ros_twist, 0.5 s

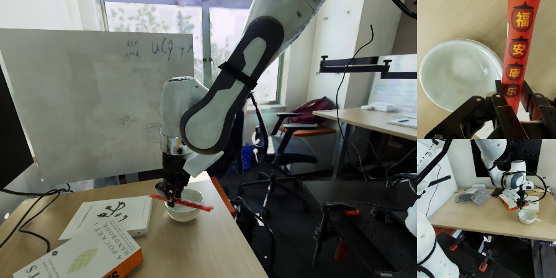R 636 -127 106, 12 -6 -99, 47 88 0, 25. Camera 518 370 467, 3 -94 -33, -100 -3 -1

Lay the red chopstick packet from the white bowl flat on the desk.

twist: {linear: {x: -0.060, y: 0.095, z: -0.021}, angular: {x: -0.08, y: -0.13, z: 0.00}}
gripper: {position: 0.000}
